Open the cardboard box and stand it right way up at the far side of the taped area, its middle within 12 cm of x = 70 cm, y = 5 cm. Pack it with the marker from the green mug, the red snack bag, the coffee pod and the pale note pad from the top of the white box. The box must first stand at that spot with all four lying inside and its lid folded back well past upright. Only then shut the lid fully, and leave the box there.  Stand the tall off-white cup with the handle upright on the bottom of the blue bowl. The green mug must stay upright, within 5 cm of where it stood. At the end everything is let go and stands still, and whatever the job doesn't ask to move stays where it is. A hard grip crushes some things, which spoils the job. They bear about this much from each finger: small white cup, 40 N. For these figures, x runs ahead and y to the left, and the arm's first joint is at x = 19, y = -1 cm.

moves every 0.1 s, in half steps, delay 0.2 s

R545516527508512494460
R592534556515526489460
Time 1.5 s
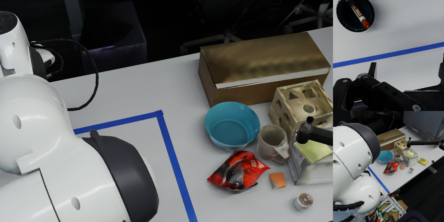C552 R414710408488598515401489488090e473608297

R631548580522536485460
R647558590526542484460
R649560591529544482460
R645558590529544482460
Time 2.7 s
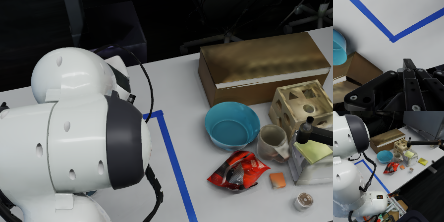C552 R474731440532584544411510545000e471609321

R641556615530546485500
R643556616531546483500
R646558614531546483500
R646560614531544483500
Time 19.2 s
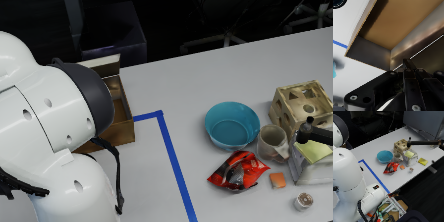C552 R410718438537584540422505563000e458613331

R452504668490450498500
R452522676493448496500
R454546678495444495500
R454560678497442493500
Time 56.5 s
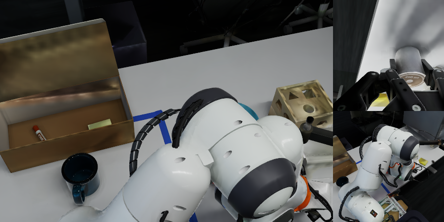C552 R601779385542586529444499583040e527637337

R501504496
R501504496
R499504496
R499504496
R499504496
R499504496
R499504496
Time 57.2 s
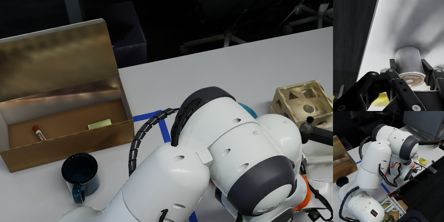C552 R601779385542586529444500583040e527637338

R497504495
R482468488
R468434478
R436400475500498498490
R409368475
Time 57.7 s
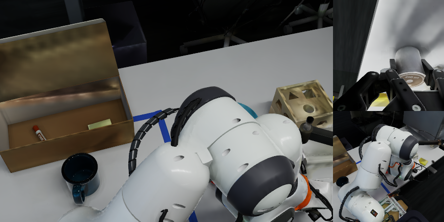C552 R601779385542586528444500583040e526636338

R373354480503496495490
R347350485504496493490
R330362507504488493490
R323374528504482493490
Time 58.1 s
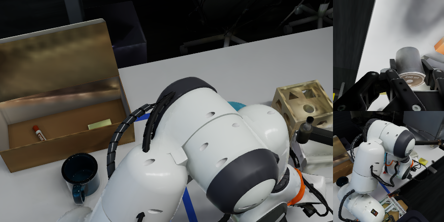C552 R593766383543585529444500583040e516626334

R332398559501470494490
R343420580499464498490
R359440600498458500490
R372454616498454500490
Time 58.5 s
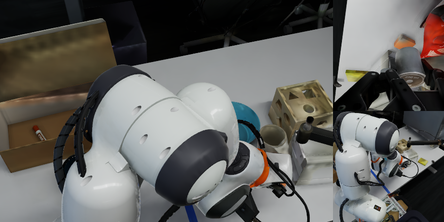C552 R569751391542584534437500578040e496615329

R381464620496452499490
R388468626496450499490
R389468632496450501490
R390468634496452501490
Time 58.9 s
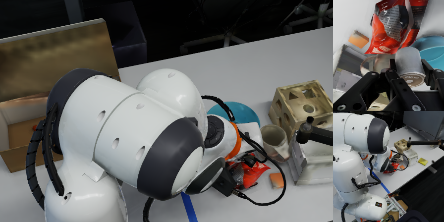C552 R549747409532586541421500562040e488612328

R387470630496456501490
R384474625494456501490
R376478619494458501490
R371480611494460501490
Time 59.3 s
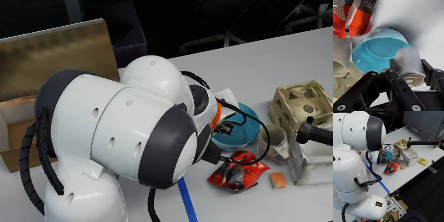C552 R531744428520588544408500540040e485612330

R365480602492462500490
R356480596492464500490
R346478585492468500490
R340476577490470500490
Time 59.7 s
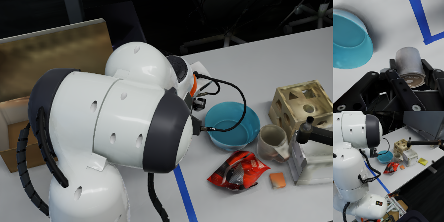C552 R510742444509590543402500521040e483613333

R336476566490472500490
R336476558490474500490
R337476554490476498490
R338476550490478498490
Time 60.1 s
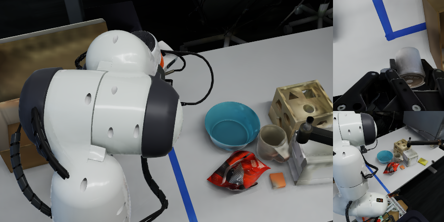C552 R485739454501593537400500504040e479614337

R336480552490480498490
R336486552488480497490
R363528548490482498490
R393570543494486499490
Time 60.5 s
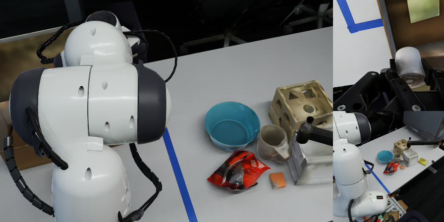C552 R459736460497595531400500492040e475616342

R441616533498492500490e486560593
R475642527e486568595
R492648527
R496644526506500499490
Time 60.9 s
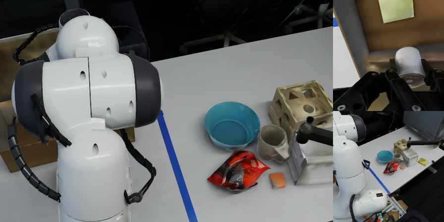C552 R443746462495597524401499485040e473622352

R494616525508500500490
R490592526510500500490
R490562526510500500490
R488542524510498500490
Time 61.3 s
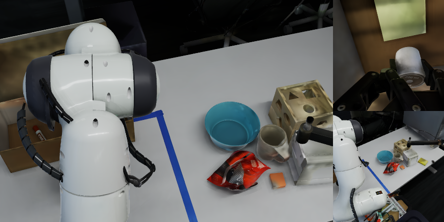C552 R443769463496597523401499485040e471632364

R489524522510498500490
R489512520510498500490
R490504518510500500490
R490506514508500502490
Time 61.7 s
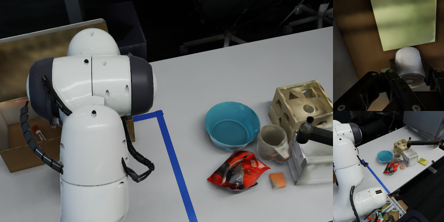C552 R443778464496597523401500485040e469637369

R491504512508500502533
R491504512508498502533
R491504512508498502533
R491502512508498502526
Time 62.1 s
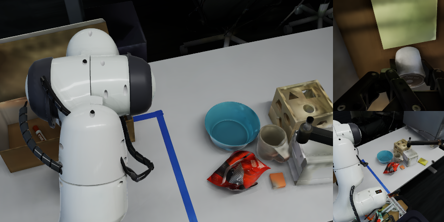C552 R443778464497597524401500485043e469638369

R493496511506500501517
R494492507504500501509
R497490505
R500492502
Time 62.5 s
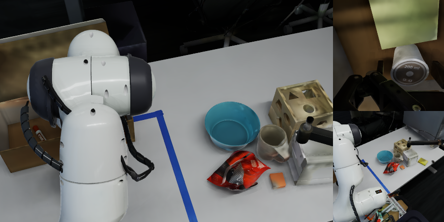C552 R442779465496596526401500484072e469639370

R500494498
R501496496
R501496496
R501496496
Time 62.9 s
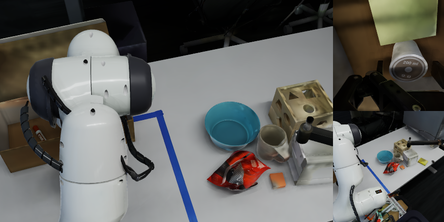C552 R442779466495596527401500484072e469639370

R501496496
R501496496
R501496496
R501496496
R501498496
R501498494
R501500494
R501500494
R501500494
hold
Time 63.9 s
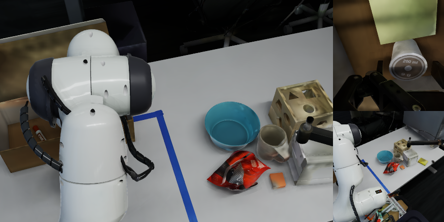C552 R442778466495596527401500484072e469639370

hold
hold
hold
hold
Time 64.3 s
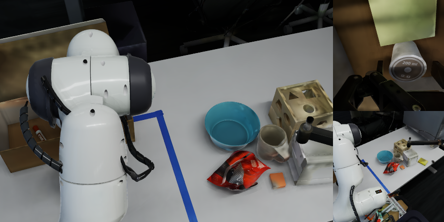C552 R442778466495596527401500484072e469638369

R502448500
R502394500
R502346499
R502320492
R534328479501508504517
R565350468506516508517
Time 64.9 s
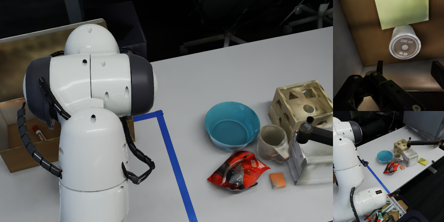C552 R442765468496596528401500486072e470632364

R613414457512528511515
R645468450517536514506
R659508451522542520500
R665528455526546520500
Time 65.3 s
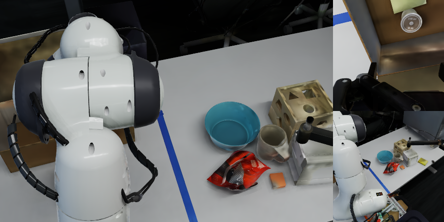C552 R452743466497594533400498497090e474620350

R662532450526548520500
R658526447524546520500
R650520437523544518500
R647518432521542517500
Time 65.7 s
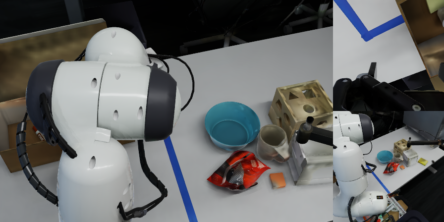C552 R478747458498589545403487521090e481618345

R643518423517540516500
R639518418514538518500
R630518411514536520500
R624518408512534519500
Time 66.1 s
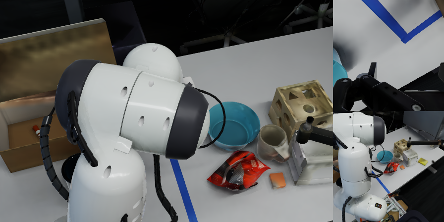C552 R502750446502586551412478541090e491617340

R619516405512532519500
R613514403512530519500
R611510403511530521500
R613510403511530521500
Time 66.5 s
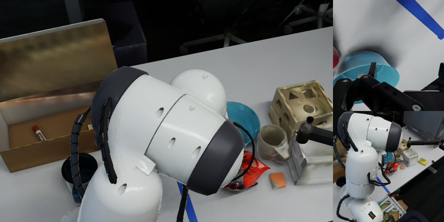C552 R523755428505585552422470556090e503618331

R617508406512530519500
R619508407512528519500
R619508407510528519500e583546349
R624508408510528519500
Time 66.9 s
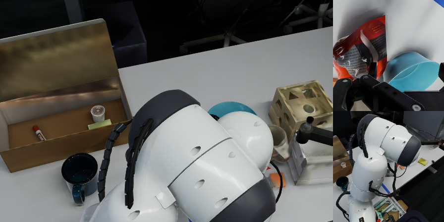C552 R540758408506585552435464567090e514620317

R590498447511518513500
R559490487513508507500
R534484520512500503500
R523482532508498500500
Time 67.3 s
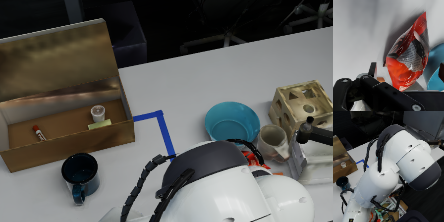C552 R554762391506586551449459575090e521624299

R526480531507496497500
R529482523505498495500
R527486515505498497500
R519492507
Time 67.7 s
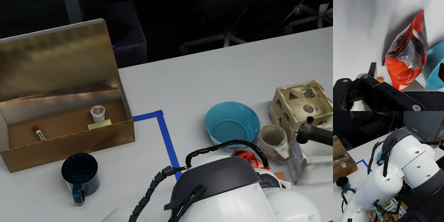C552 R555761393505584553450456574090e523626295

R510498502
hold
hold
R496502501
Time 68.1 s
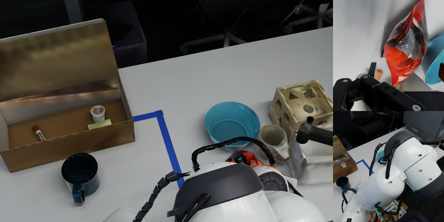C552 R558759394506583555449455573090e524627294

hold
hold
hold
R496512507
